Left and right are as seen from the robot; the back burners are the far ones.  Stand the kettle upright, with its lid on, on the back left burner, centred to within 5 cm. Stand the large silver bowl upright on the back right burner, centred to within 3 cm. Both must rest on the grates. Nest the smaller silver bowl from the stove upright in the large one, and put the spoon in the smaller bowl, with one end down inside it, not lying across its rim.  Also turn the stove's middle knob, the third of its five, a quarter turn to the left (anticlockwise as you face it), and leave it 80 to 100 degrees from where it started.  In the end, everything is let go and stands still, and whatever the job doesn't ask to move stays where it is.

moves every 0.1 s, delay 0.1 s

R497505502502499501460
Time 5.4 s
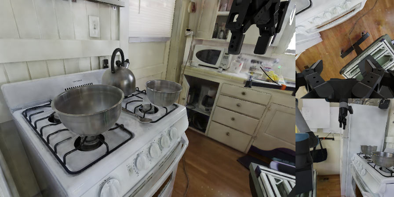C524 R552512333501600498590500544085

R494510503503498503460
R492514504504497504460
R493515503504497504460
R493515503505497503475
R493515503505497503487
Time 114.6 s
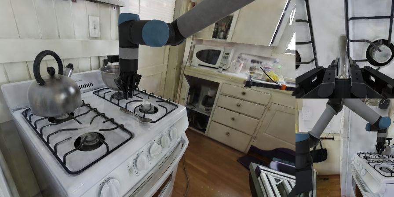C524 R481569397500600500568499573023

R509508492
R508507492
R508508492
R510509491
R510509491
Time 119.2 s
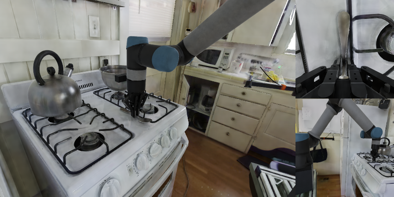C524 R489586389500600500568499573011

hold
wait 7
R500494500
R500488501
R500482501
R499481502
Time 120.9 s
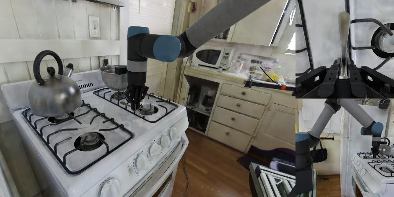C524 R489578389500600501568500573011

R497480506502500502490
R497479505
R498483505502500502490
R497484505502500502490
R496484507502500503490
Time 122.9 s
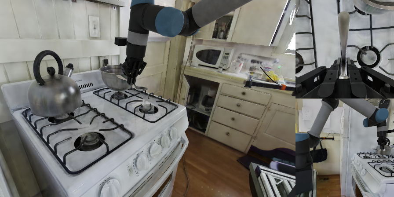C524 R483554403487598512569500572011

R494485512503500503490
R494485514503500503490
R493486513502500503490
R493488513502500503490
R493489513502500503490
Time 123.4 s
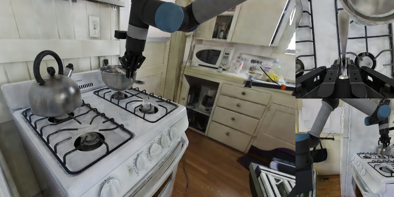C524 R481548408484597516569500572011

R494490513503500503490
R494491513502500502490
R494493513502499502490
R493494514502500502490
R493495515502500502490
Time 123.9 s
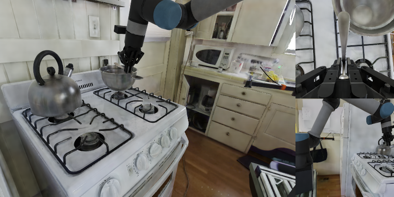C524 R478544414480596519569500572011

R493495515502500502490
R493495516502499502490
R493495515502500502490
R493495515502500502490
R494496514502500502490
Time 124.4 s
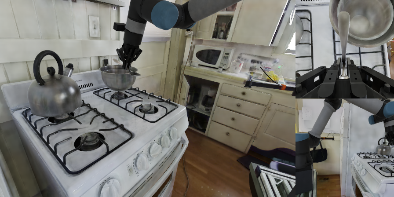C524 R475542420477595522569500572011

R494497514502500502490
R493497515502500502490
R492497515502500502490
R492497516502499502490
R493497516502500502490
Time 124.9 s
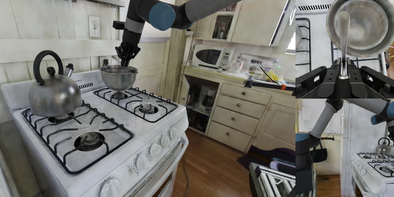C524 R472541427475593525569500572011

R493497516502500502490
R493497516502500502490
R493497514
R493497514502499502490
R493497514502500502490
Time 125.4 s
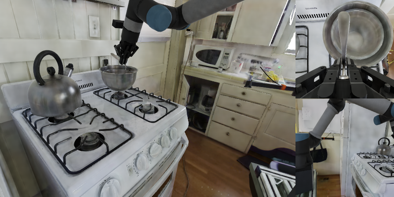C524 R469539433472592527569500572011

R493498516502500503490
R493497516
R493498516502500502490
R493497516
R493498516502500502490
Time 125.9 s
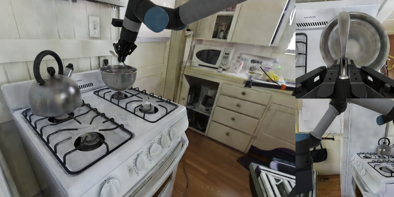C524 R466538440469590530569500572011

R493497514
R493499514502499502490
R493500515502499502490
R493502516503499503490
R493501515502500503490
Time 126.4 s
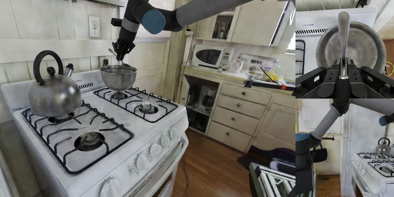C524 R463537447466588532569500572011

R493501515502500503490
R493501516502500502490
R493501516503500502490
R494501512
R495505510502500502490
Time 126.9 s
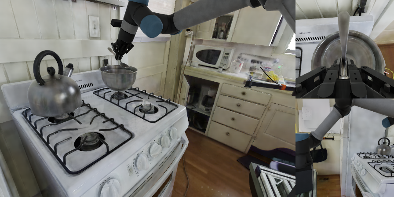C524 R460538453463586535569500572011

R496510509502500503490
R496513510503500503490
R496514510503500503490
R495515509503500502490
R496512507502500502490
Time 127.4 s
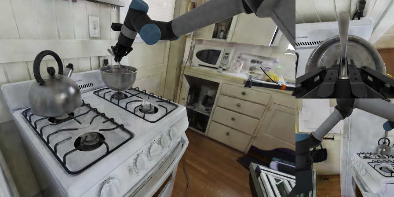C524 R458542458460583539569500572011

R498513504502499502490
R499513502
R499515501501500502490
R499514501501500501490
R499513501501500502490
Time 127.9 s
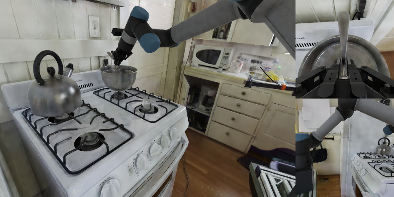C524 R457547460457580541569500572011

R500512501
R500511500501500501490
R500511500
R500509500
R499509499501500501490
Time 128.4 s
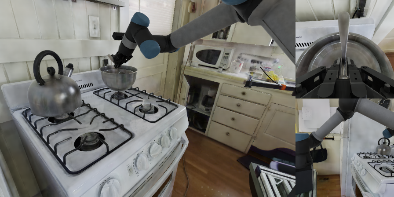C524 R457551460456579543569500572011

R499508499
R499508499
R499507499
R499506499
R500506499501499501490
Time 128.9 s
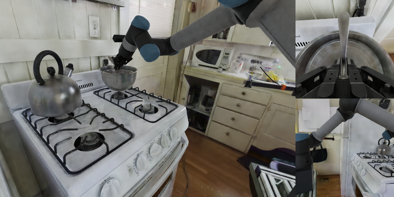C524 R457553460455578543569500572011

R500506499
R500506499
R499505499
R499505499
R499505499
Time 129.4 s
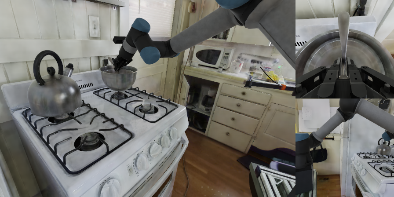C524 R457555460454577544569500572011

R499505499
R500505499
R500505499
R499505499501500501490
R499505499
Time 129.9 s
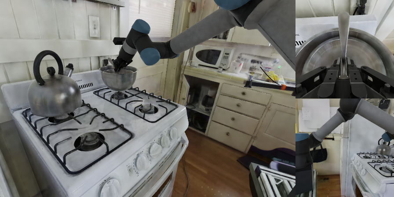C524 R457556460454577544569500572011

R499506499
R500505499
R500504499
R500502499
R499502499
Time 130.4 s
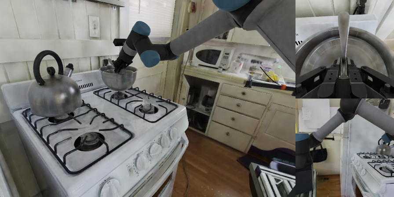C524 R457557460453576545569500572011

R499502499
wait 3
R498503500
R497506502
R497507503
R497506504
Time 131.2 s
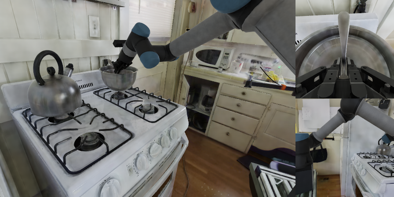C524 R457559461453577544569500572011

R498503502
R498503502
R498503502
R498504503
R498503503
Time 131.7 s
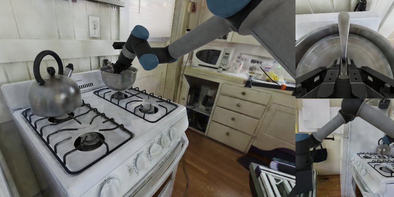C524 R456562462453577544569500572011

R498503502
R498502502
R498502502
R498501502
R499502502
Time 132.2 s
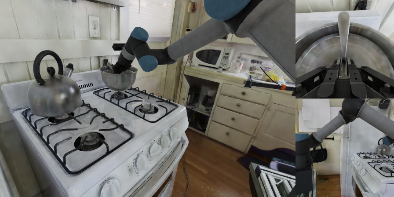C524 R455563462453577544569500572011

R499501501
R499501501
R499501501
R499502502
R499502501
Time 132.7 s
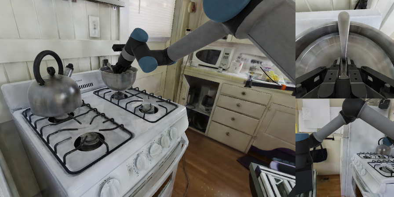C524 R455564463453576544569500572011

R499502501
R500502501
R500503501
R500503501
R500503500
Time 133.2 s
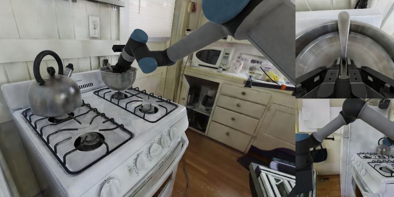C524 R455565463453576545569500572011

R500502500
hold
hold
hold
R500501500500500500525
R500501500500500500525
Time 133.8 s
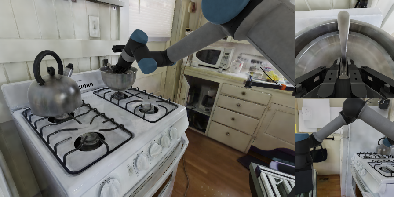C524 R455566463453576545569500572011

R500501500500500500525
R500500500500500500514
hold
hold
hold
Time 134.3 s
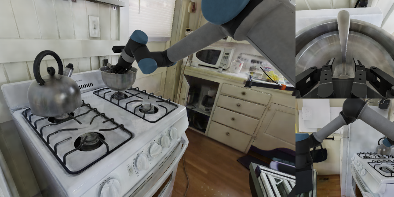C524 R455566463453576545569500572036

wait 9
R503494498500500500540
R505489496500500500540
R507485494500500500540
R507484495500500500535
R506486496500500500523
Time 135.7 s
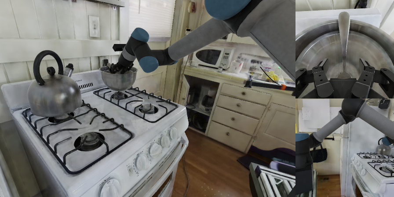C524 R456563461453577544569500572068

R506485496500500500511
R506483496
R507481495
R507481495
R507482495
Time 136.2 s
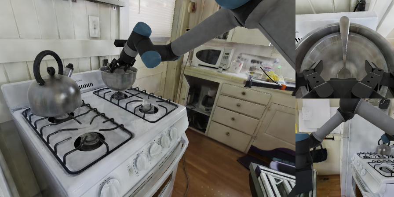C524 R459558459454577544569500572085

R506484497
R505484498
R505483498
R506480497
R506480497
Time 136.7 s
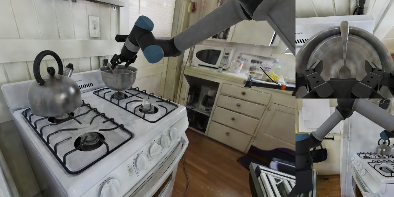C524 R461552457454577544569500572085

R505480497
R505480497
R505482498
R505482498
R504482498
